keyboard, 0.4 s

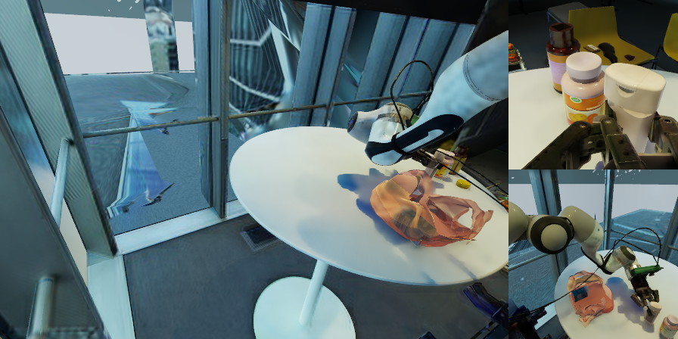R 649 377 734, 93 36 -6, -6 -1 -100, 31. Camera 449, 3 51 86, 100 -6 0

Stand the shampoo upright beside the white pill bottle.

> w1 x31
